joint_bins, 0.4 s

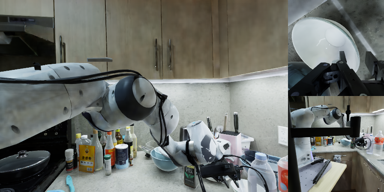R joints -14 70 -20 -65 -4 159 -4, 746 -426 59, 27 -46 -85, 20 89 -41, 36. Camera -2 -307 477, 92 39 0, 39 -92 -2

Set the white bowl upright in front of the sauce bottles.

129 129 126 128 129 128 129 0
